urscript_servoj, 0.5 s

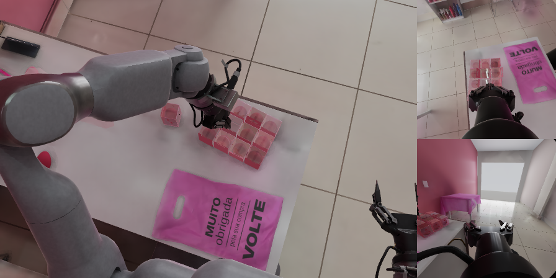R joints -97 64 72 135 36 -35 -25, 420 -332 147, 94 23 -27, 25 -97 2, 88. L joints 101 66 -54 -103 -77 5 41, 448 88 86, 2 -35 -94, -98 16 -8, 1. Camera 104 26 1110, 28 9 -96, 32 -95 0
servoj([-1.6970, 1.1142, 1.2543, 2.3544, 0.6301, -0.6089, -0.4368]) # right
rq_move(0) # right
servoj([1.7583, 1.1473, -0.9348, -1.8052, -1.3423, 0.0793, 0.7088]) # left
rq_move(251) # left

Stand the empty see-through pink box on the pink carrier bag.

servoj([1.6248, 1.1366, -0.9575, -1.7648, -1.3853, 0.1128, 0.8693]) # left
rq_move(255) # left
